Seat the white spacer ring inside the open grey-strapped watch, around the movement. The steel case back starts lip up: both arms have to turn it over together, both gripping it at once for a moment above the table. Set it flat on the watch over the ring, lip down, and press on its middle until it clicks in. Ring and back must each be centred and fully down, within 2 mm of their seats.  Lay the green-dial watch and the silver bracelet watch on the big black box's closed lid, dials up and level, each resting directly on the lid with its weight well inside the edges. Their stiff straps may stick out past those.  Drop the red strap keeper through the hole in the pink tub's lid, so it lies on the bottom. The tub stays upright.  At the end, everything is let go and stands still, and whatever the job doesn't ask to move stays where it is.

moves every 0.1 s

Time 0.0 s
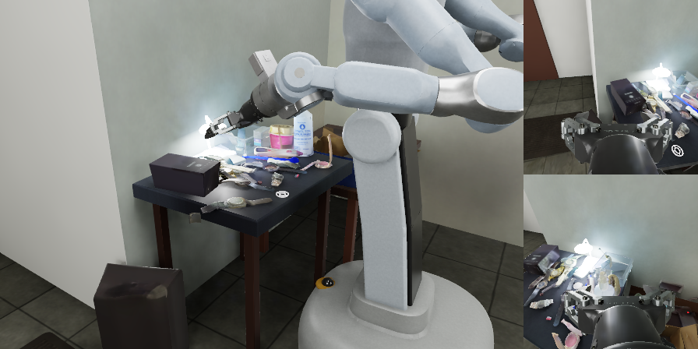C523 R554584648421557522526499597103e681537573 L472584507445557561573498568104e603550445

R494502491500497498460 L500504503499498498463
R488505482500493496460 L501509506499496497463
R476507467500487493460 L502514512498493495472e500497496
R469510457500484491460e501496560 L503520515497490493491e493488478
R464511450500481491463e494497574 L506524521497489491500
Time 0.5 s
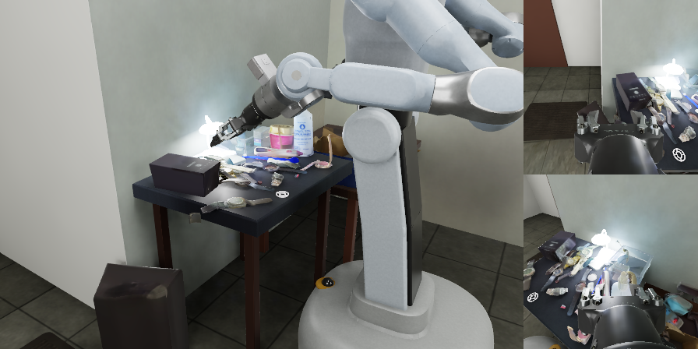C523 R544589634426567507508498600044e680535592 L471590510442564551563495578067e599548440

R465515446499480489475 L507528522496488490500
R470522450500480489490 L510535522494487487500e424480439
R478530453502479488500 L512539524494485486500e420503465
R487531467505481488500e438461600 L510539523493484486500e425524490
R492526479509480488500 L509539523493484486500e437540513
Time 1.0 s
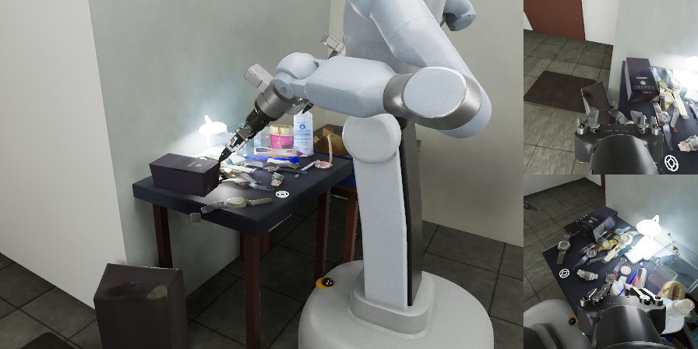C523 R532600613440579487476498597027e663523640 L474603518444576534543491590067e574545423

R494525483510480489500 L506534522494485487500e452548531
R494527485511479488500e410462559 L503528521495486489500
R496534485514477486500e390456556 L502531522496487491500
R498541488517473484500e364444552 L503537525497488491500e480534544
R501550491521469481500e342438544 L504542522497488490500e476526538
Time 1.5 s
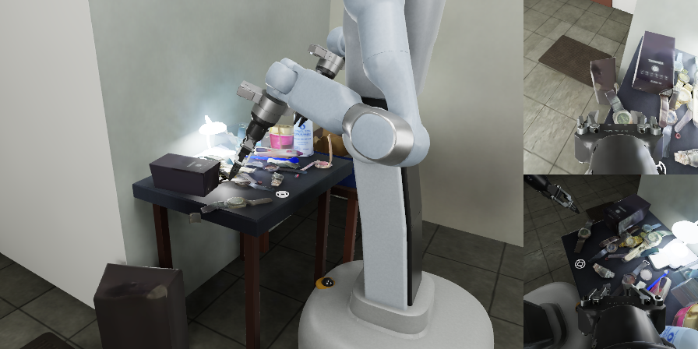C523 R526608597454585476452498588027e631516660 L477622529456589511515495599067e559568445

R505559499526465478500e322430531 L501542519496488491500
R509565510530462477500e309423513 L503538517496490492500
R510568525534461477500e307420491 L503532514497492493500e480511525
R508566537535463479500e320425467 L502522509498494495500e475504509
R499556539532468484500e349442445 L499514504498496497500
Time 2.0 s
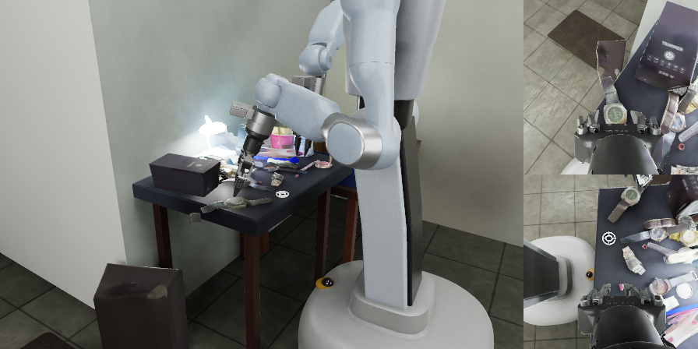C523 R530628584486597481419500559027e575503663 L478637536466594501499498600067e551575458

R490535523520479491500e405472447 L500507502
R494523500509487493500 L500503501e487497495
R498514497505493495500 Le483495491
R497508499503496498500 L498499499
R500504501e486491486
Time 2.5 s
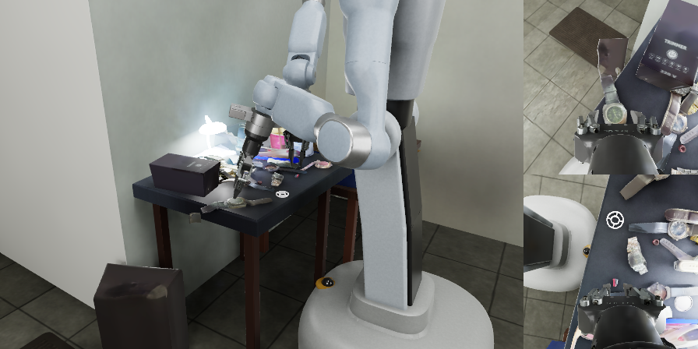C523 R527639588500600499407500538027e546496645 L478639536467594500498499600067e546575457

R500502501e489491489
R497500502
R499501502
hold
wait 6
R501506501 L503503500500504501500
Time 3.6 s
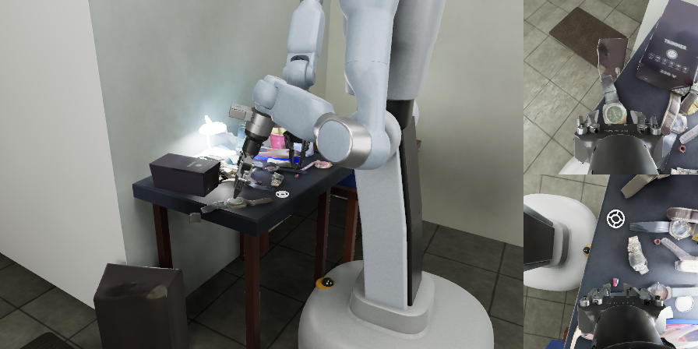C523 R527640589500600500407500538027e543494643 L478639537466594500499499600067e546574457

R502512502500498500500 L505506500500507501500
R502514502e488499487 L506511500499507500500
R502512501e487497485 L505515500499506500500e486492487
R499508502 L503515499500503500500e484492489
R499506502 L500512498
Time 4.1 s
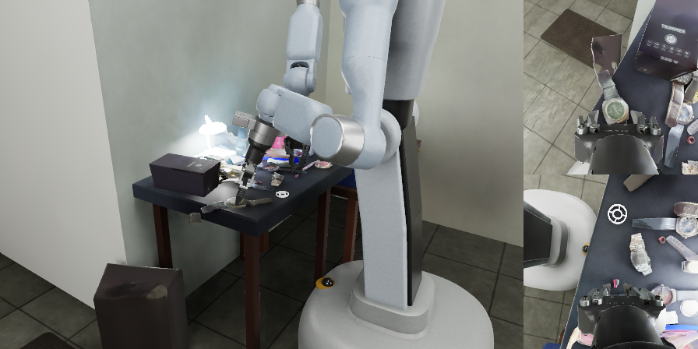C523 R527645589500600500407500536027e539495639 L480644536466594503507499600067e542571451

R500507500 L500510501
R501509500e494502493 L500510500
R501506500e495500493 L500506500e494499499
L500502501e494498499
hold
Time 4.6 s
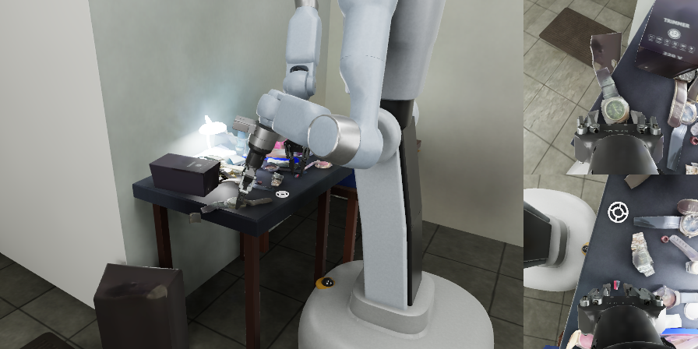C523 R527648589500600500407500536027e538496637 L480647537466594503507499600067e540571451

hold
hold
hold
R500500500500500500480 L500500500500500499477
R500500500500500500480 L500500500500500500477
R500500500500500500487 L499500499500500500483
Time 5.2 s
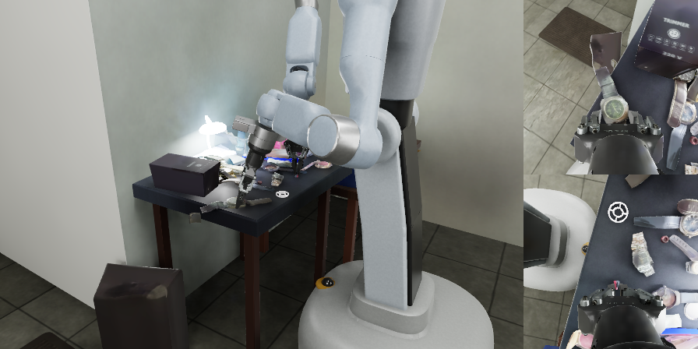C523 R527648589500600500407500536010e538496637 L480647537466594503507499600055e540571451

L500500500500500500489
L500500500500500500489
L500500500500500500489
R500487500 L500488500
R500475501 L500476500
R499467509499509500500 L499455502
R499466517499517500500 L499442502
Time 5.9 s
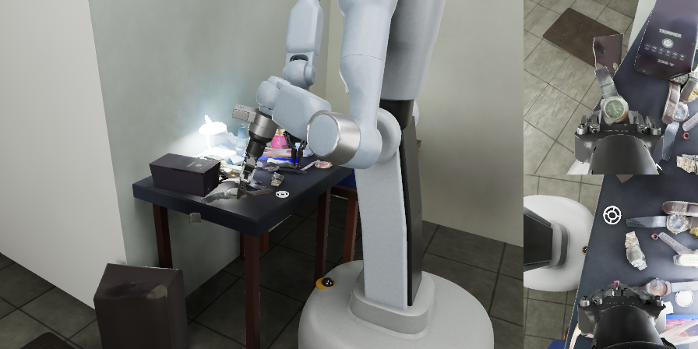C523 R527640591500600500409500541010e540490640 L481639535468595502507501600055e540571451

R496466525500522501500e522466519 L489441509501505502490e379432475
R496466525500524500500e521464514 L480447511499510502490e377423485
R495467530500524500500 L464465514498518503490e424443497
R495469532500524500500 L458484523500523503490
R495473532500524501500e524471510 L461500524500524500490
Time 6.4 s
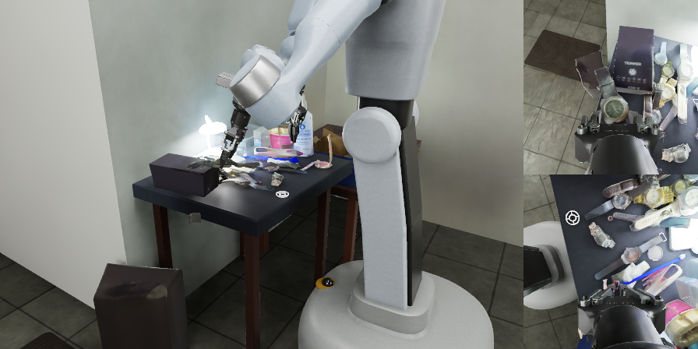C523 R525624606501600500434501576010e554475650 L471619544468594511530499595055e500546445

R493477532500524501500e519471504 L458500522499524500490
R493482541501524500500 L456500521499524500490e475478509
R491486547500525501500 L456500522500523501490e466465512
R490493554501525501500 L453500520499523501490
R490499556501525500500e511492503 L454499521499524501490
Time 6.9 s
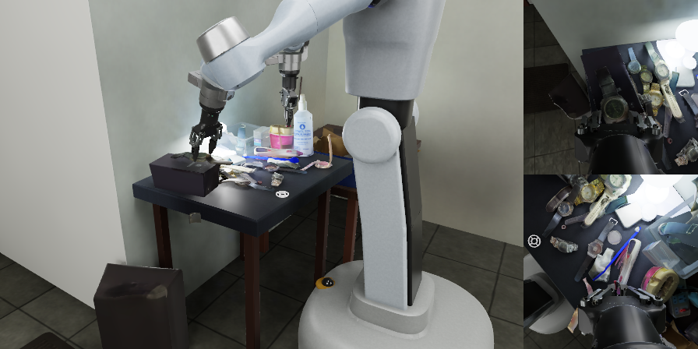C523 R522616628500600499478501598010e566466655 L451620560480594526573497568055e483528453

R490502557501525500500e504494500 L450497518498523503490
R488502560501525501500 L451499516498522503490
R490503552500522501500 L466508512499515501490
R492504546500519500500e498503500 L473516504499507502490
R495503529500513500500e490498494 L490520500e494493518
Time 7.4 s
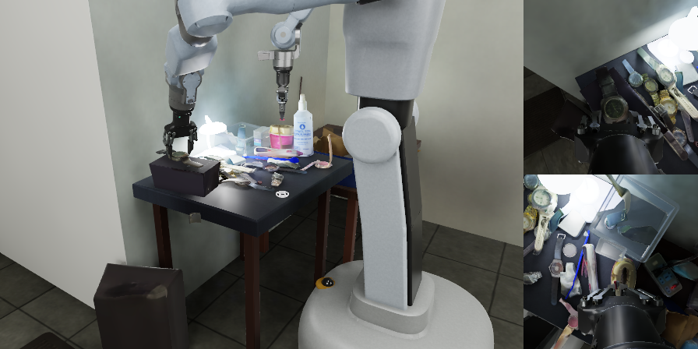C523 R518617652499600499516501599010e568466656 L435624567485594531589499545055e471508467

R496501521501507500500 L498516500e494489516
R498500508500503500500 L497506499
R500500503e496499498 L498501499
R502501499e496499497
hold
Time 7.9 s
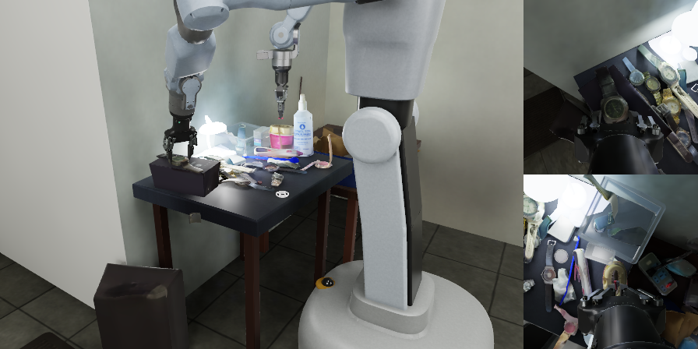C523 R518617656499600500521500598010e566465654 L435626567485594530589500545055e469506471

hold
hold
L500501499499500500514
L500501499499500500508
L500500500500500500505
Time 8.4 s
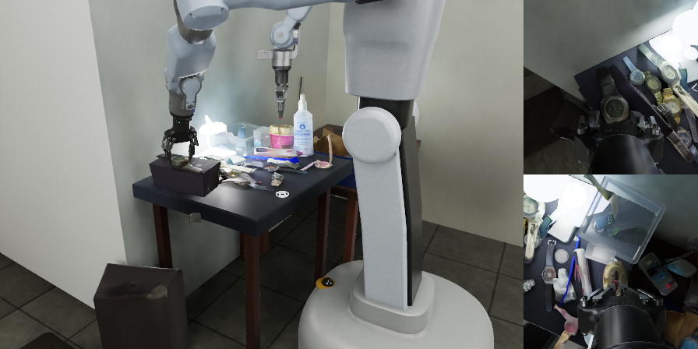C523 R518617656499600500521500598010e566465654 L435627567485594530589500545063e469505471

hold
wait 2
R501503499500503500500 L501486501
R503505499500505500500 L501473501
R505509499501507499500e490501495 L523473506497505499500
R506510499500509499500e489501494 L547481510494510498500e496478510
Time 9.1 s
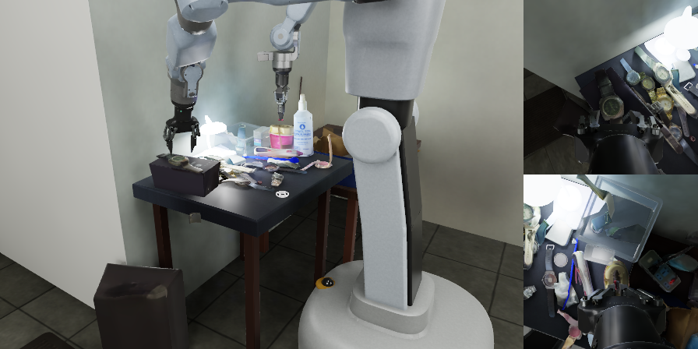C523 R518619655499600499529501596010e564466654 L440619567487595527591501542062e469501471

R506510500500507499500 L567491516493513498500e493474525
R506509502501506499500 L569496514492514499500
R503508502501503500500 L572501513491515498500
R501509502 L571503512491515497500e495477549
R500506502 L568507512491515498500e498481556
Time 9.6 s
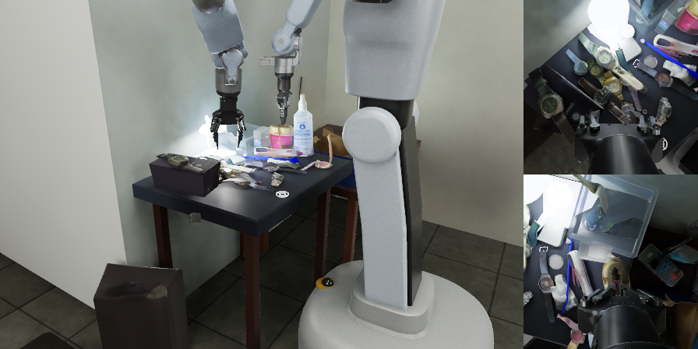C523 R520623655499600500536500593009e563468653 L472618573495599516598501521062e466491487

R500502501 L565512510491515499500
L563522510492513498500
Re495498496 L561531509493510498500e509513559
Re494498495 L552536508494508498500e513515559
L543536507494508499500
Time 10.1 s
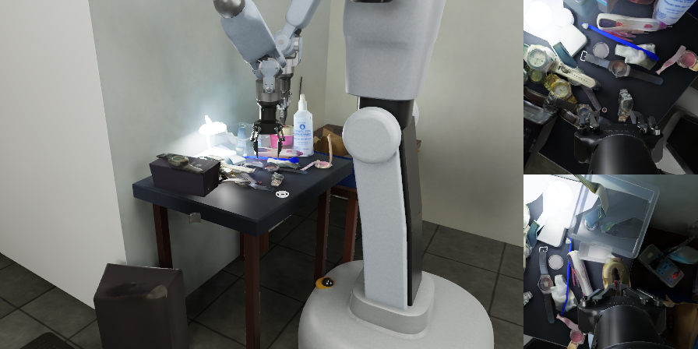C523 R520623655499600500535500594009e561468652 L505631579500600503600500499062e470494517

L527528503496505500500
L518519503497504500500
L506509501e506499515
L502503501e504495510
L498500500
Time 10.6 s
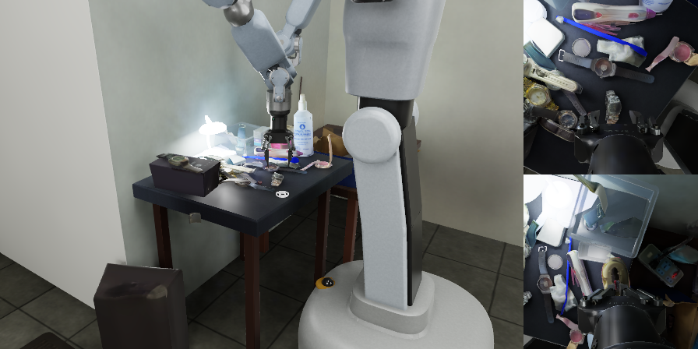C523 R520624655499600500536500593009e561468652 L512638580500600499600500494062e474499527

hold
hold
hold
R500500500500500500518 L500510500500499500500
R500500500500500500518 L499520500
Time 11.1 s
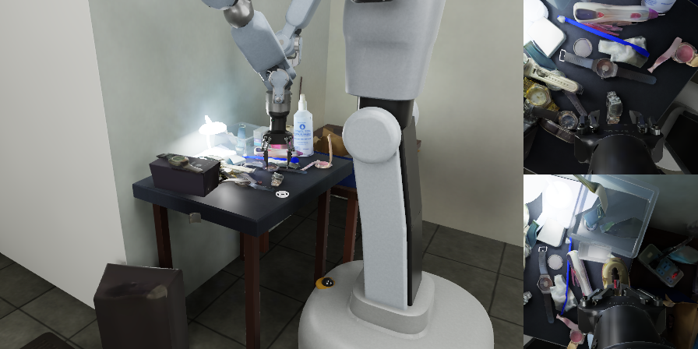C523 R520624655499600500535500593013e561468652 L511638580500600499600500495062e474499527

R500500500500500500513 L500521499500499499500
L499516500
L499512501
L500511500e504505506
L501507500e503501506
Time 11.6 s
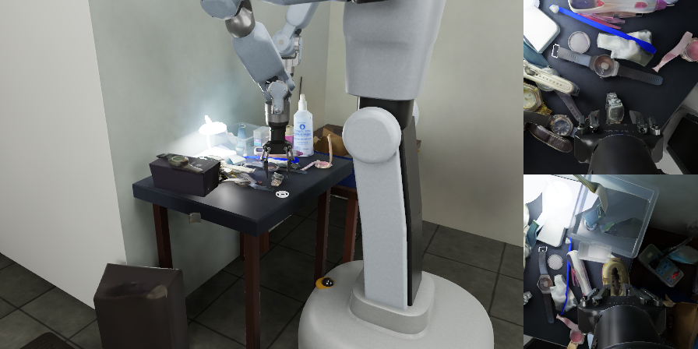C523 R520624655499600500535500593025e561468652 L511647580501600499600499496062e476505529

L499502500
hold
hold
hold
R500500500500500500523 L500500500500500501463
R500500500500500500523 L500500500500500501464
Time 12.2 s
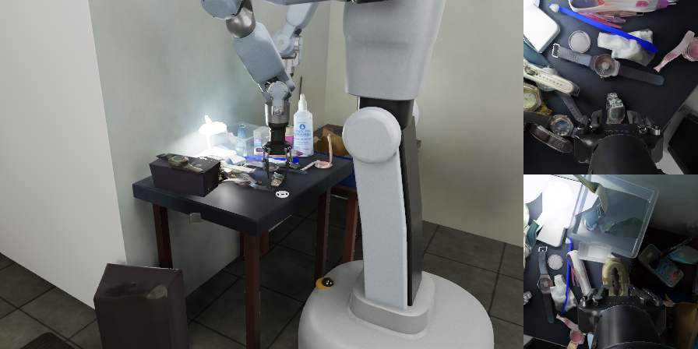C523 R520624655499600500535500593038e561468652 L511647580501600499600499496045e476505529

R500500500500500500517 L501500500500500500474
R500500500500500500505 L501500500500500500488
L500500500500500500488
L500500500500500500488
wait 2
L498491499500498500490
L496482499
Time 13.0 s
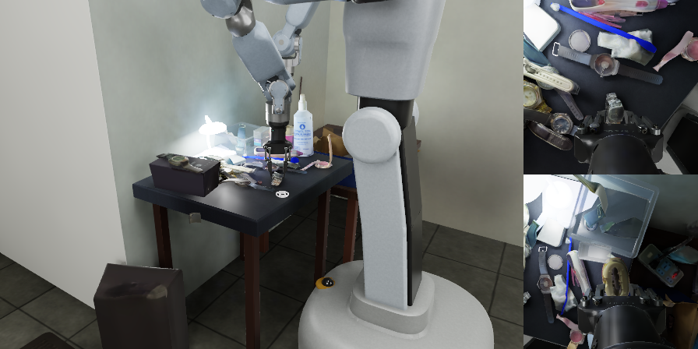C523 R520624655499600500535500593048e561468652 L512646579501600499600499497038e476504529

R499488499 L491465500501496500490
R499476498 L490455499501494500490
R499480475500498500500 L483448498501492500490
R501491453500496499500 L481447497500492500490
R501500433499494499500 L471459496500487501490
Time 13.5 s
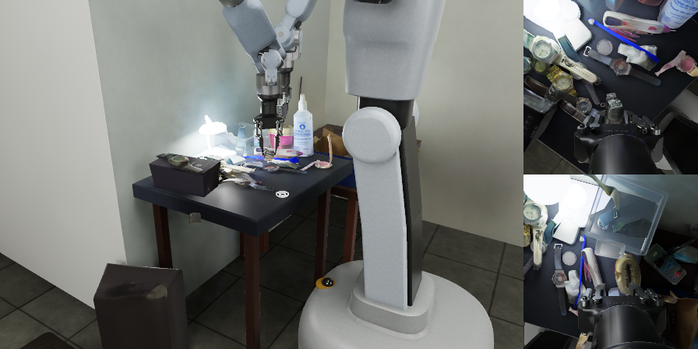C523 R519617644499600501533499594048e560462649 L503623578501600499599499511038e471486519

R499503432499494500500e491509497 L468471496501483501490
R501505431499494499500e492517502 L461485493500480500490e499478483
R501506430498495499500 L457491493500479500490e500482487
R500506429499494499500 L450496492500478502490
R500506431499493499500e483530497 L449499491500478502490
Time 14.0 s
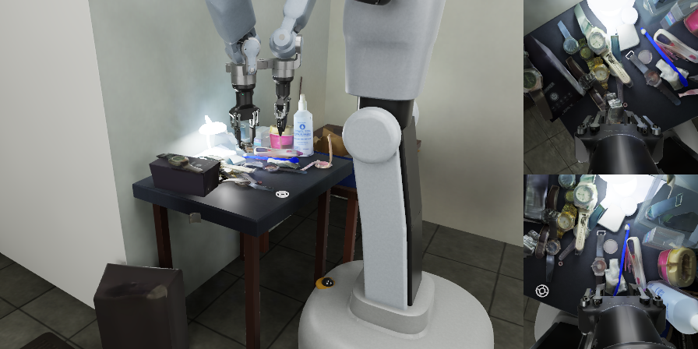C523 R516619611499600501524499597048e551468644 L484617574502600499589499546038e470478510

R500509432499493500500e487541503 L449500491500478501490
R500511432498495500500 L449500491501478501490
R500515431499494499500 L448500490501477501490
R499518434499494499500e478553486 L450500489500477501490
R498524439500495500500e486567490 L457505492500481501490
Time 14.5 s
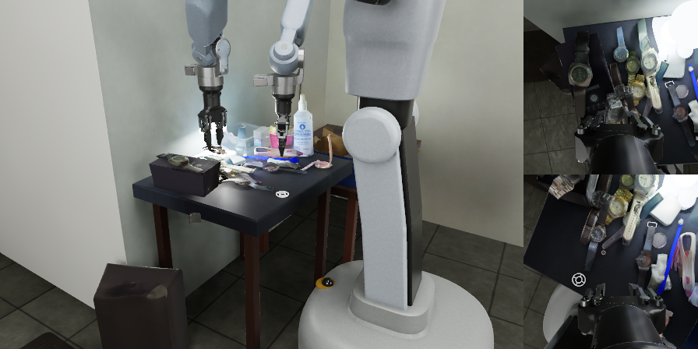C523 R515626579500600501514499599048e540489638 L460617570501600500564499576038e468481503

R499529440498497500500 L465510494500485501490e495525486
R498528445499497500500 L481520495500492500490e495532488
R496526455500497500500e493555478 L493526500
R496518469e505552491 L501520502
R500513479499500499500 L499512502
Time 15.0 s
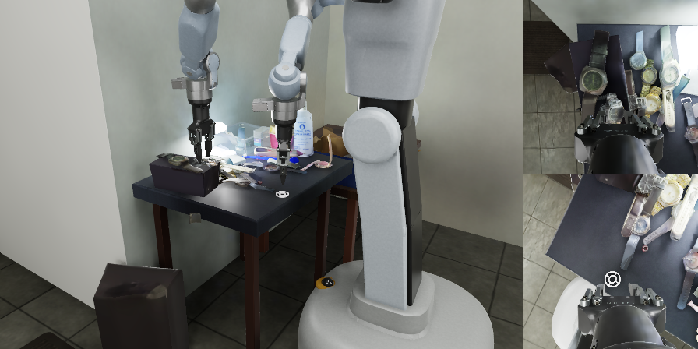C523 R515637557500600500509500600048e535513629 L454626568502600500557499582038e467491500

R498505492 L498504501e499512495
R499502497e504509501 L499502501e499510494
Re505508504 L501502499
L501502499
R499500502 L501502499
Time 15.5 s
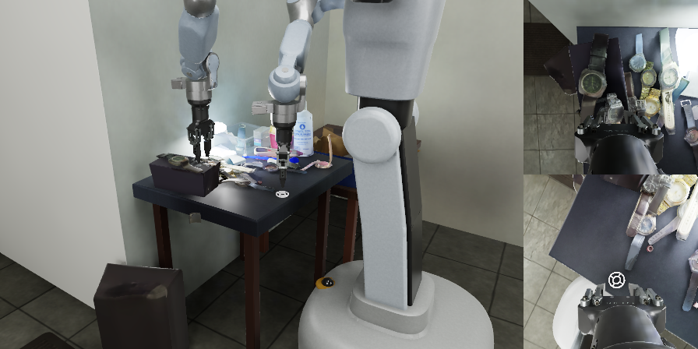C523 R514639554500600500508500600048e536517628 L453626569501600501557499582038e467493499

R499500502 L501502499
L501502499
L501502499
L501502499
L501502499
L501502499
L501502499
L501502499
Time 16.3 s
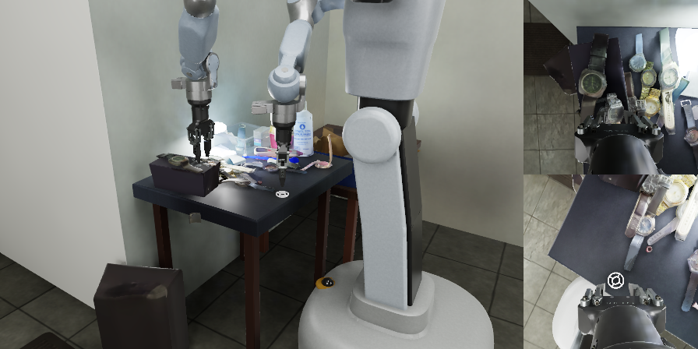C523 R514639555500600500509500600048e536518628 L453626569501600501557499582038e467493499

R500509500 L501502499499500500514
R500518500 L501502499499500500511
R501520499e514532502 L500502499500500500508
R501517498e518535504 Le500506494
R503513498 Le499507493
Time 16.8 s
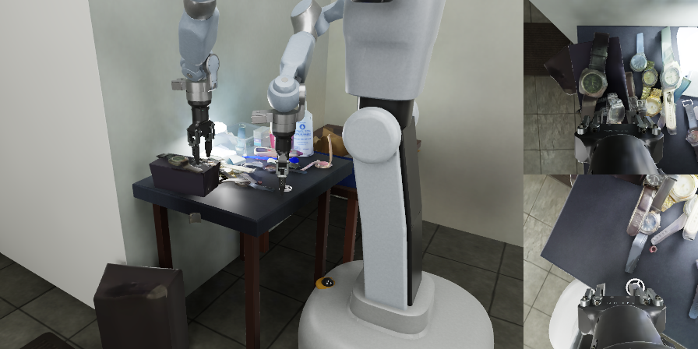C523 R514646555500600500508500600048e541528629 L453627568501600500557499582047e467494499

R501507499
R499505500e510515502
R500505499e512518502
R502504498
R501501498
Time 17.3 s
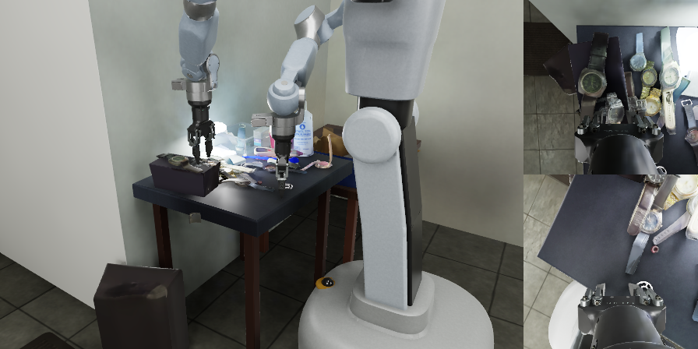C523 R514648555500600500508500600048e544533629 L453627569501600501557499582047e467495498

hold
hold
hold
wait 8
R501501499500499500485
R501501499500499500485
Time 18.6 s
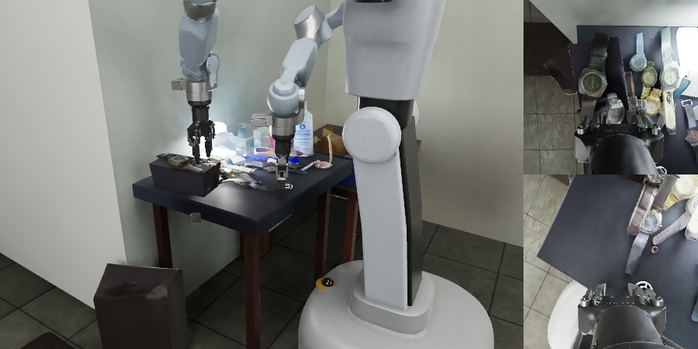C523 R513648555499600501508499600042e544533629 L453627569501600500556499583047e467495498

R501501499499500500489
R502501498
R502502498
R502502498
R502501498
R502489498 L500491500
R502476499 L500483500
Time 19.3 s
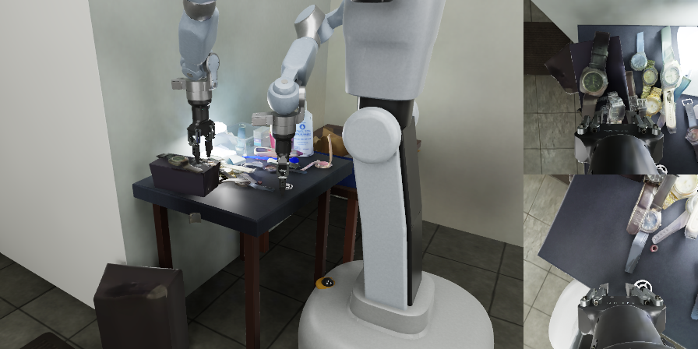C523 R514646555500600500508500600035e545531632 L453625568501600500556500583047e467494497

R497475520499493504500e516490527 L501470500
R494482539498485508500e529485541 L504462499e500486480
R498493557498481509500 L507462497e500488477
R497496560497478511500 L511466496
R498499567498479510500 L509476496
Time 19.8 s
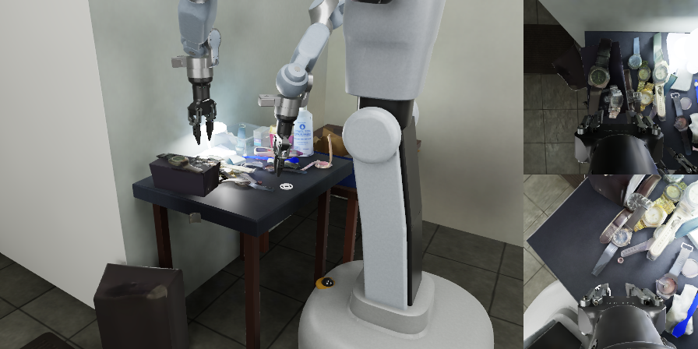C523 R510640579484599494478503597035e560521650 L455609566501600500556500583047e467488488

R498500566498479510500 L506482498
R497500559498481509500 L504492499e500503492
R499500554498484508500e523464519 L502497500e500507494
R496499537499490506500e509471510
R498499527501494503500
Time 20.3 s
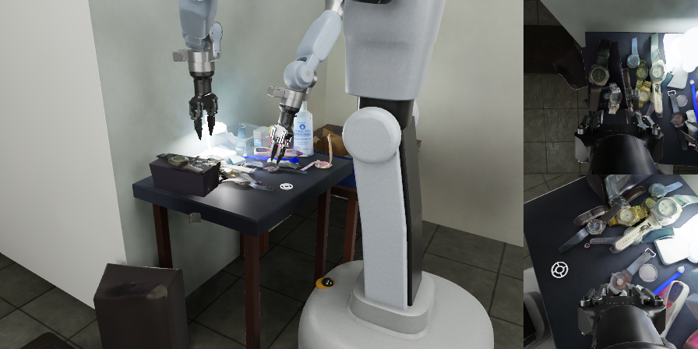C523 R509641604474595485452501588035e573506662 L456606565501600500556499583047e467487485

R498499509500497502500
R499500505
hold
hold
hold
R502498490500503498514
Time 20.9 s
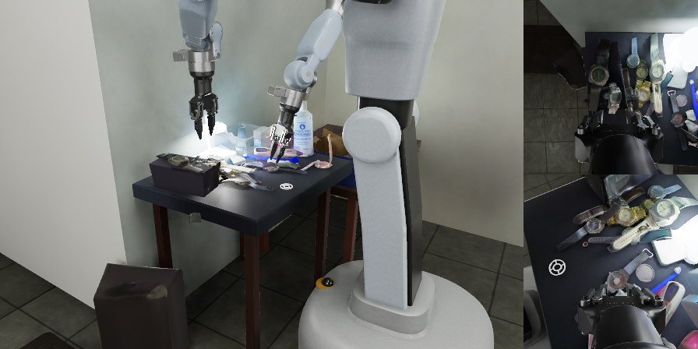C523 R509641606473595484450500586035e574505662 L456606565501600500556499583047e467487485

R504498481501507495514
R508497460502511492510
R511496449502515490500e466516480
R514495439502516489500e459518473
R512495441503518488500
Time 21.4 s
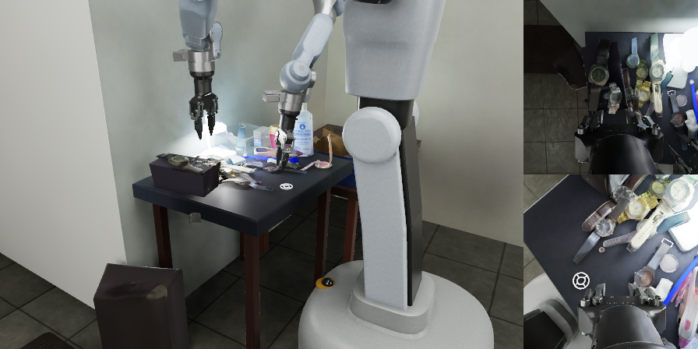C523 R515640586488599496477501597048e560513654 L456606565501600500556499583047e467487485

R511496445502516489500
R507497454502514491500
R504498471502510494500
R501498480501506497500
R500499492
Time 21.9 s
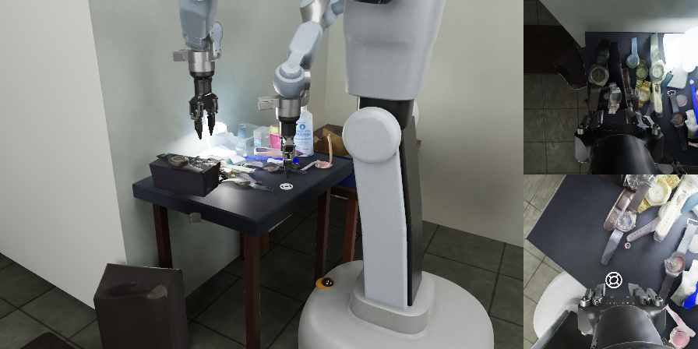C523 R518639569500600500496500600048e549521642 L456606565501600500556499583047e467487485

R499499496
hold
hold
R499509499
R499518498
R500520498
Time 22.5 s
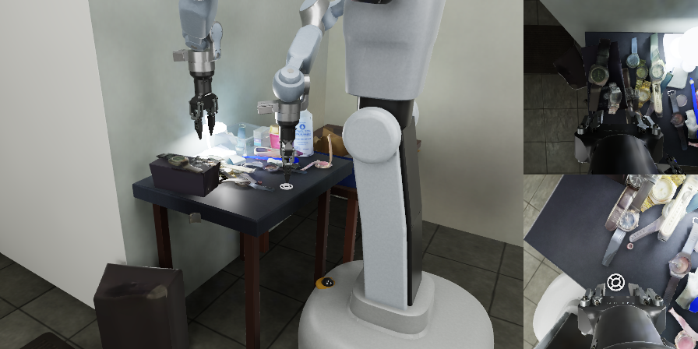C523 R518643569500600500496500600048e549524641 L456606565501600500556499583047e467487485

R500518499
R500512499
R501507499e504508500
R500505499e504507500
R500505500
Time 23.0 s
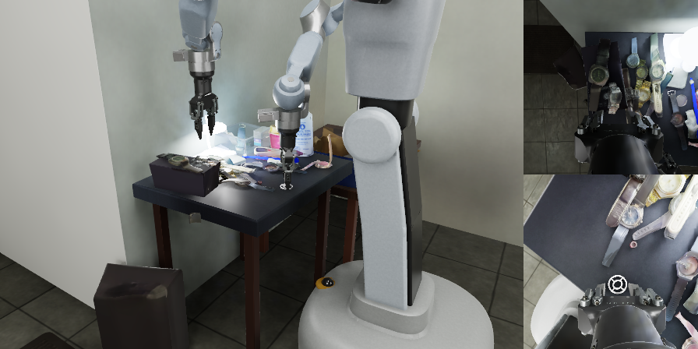C523 R518648568500600500496500600048e549527639 L456606565501600500556499583047e467487485

R499503501
hold
hold
hold
R499501500499500500486
R499501500499500500486
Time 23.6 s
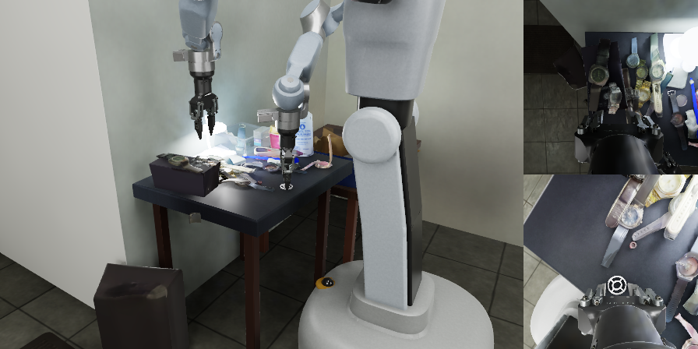C523 R518648569500600500496500600042e550527639 L456606565501600500556499583047e467487485

R500501500500500500489
R501499499
R501499499
hold
R501485500499500500506
R501472501
R493474520498492505500
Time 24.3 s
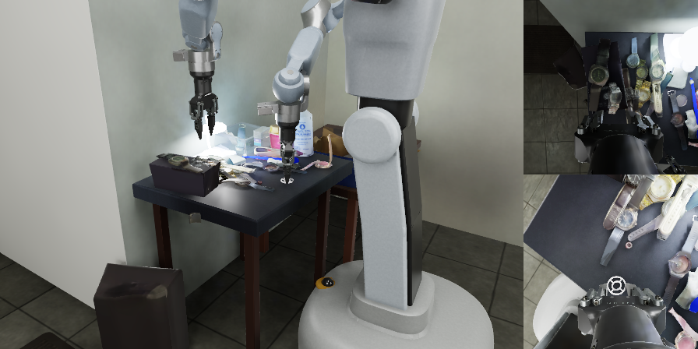C523 R518643570500600500497500600038e550525641 L456606565501600500556499583047e467487485

R489484538497484510500
R490495558497481512500
R491499560496479513500
R492502560497481512500
R492502554497483511500e528468520
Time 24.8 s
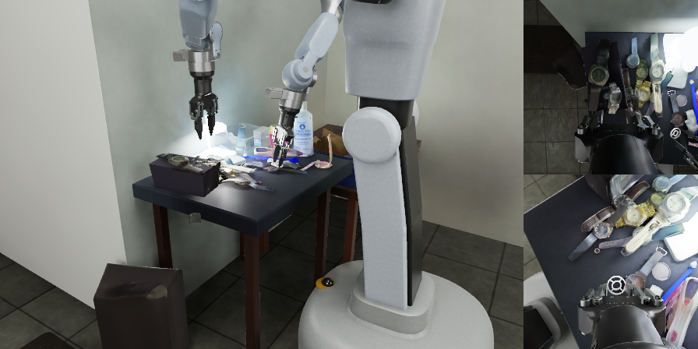C523 R511640597477597488459502591038e570510659 L456606565501600500556499583047e467487485

R493501539498489508500e513474511
R495500529500494504500
R498500511500496502500
R499500506
hold
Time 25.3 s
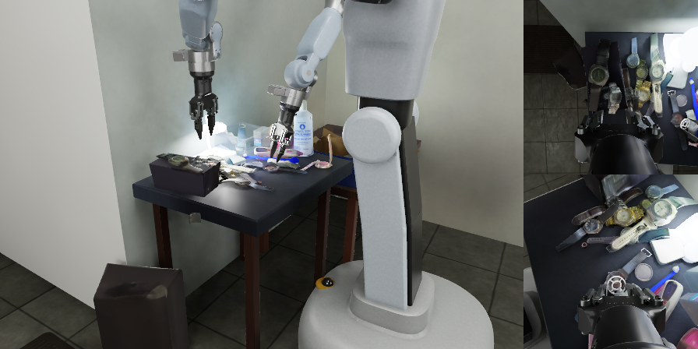C523 R509640606473595485451500587038e573504662 L456606565501600500556499583047e467487485

hold
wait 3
R494502496
R489505493
R490507493
R494509497
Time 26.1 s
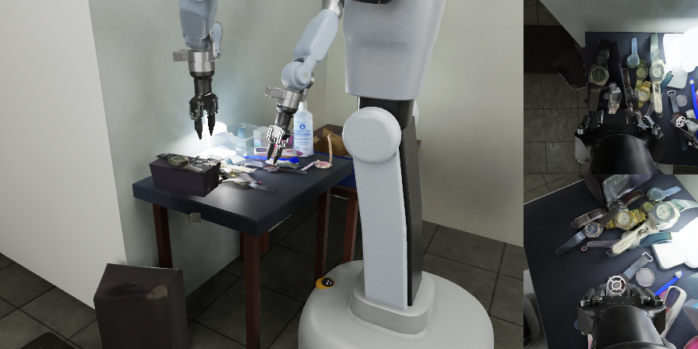C523 R506642604473595485451500587038e570505661 L456606565501600500556499583047e467487485

R498509500e490501495
R499508500e490500495
R502506502
R504503503
R504502502
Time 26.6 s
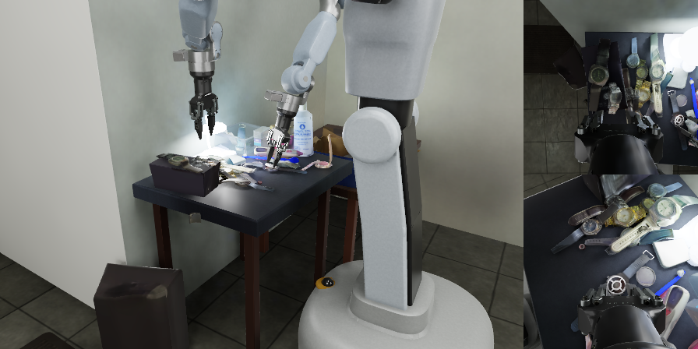C523 R506645605472595485451500587038e568505660 L456606565501600500556499583047e467487485

R503503501
R502502499
R502501499
hold
hold
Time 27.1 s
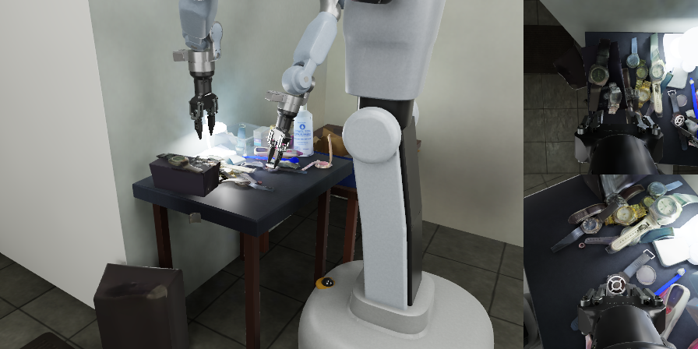C523 R507645605472595485451500587038e568506660 L456606565501600500556499583047e467487485

R501501500500500500515
R500501500500500500515
R500501500500500500511
hold
hold
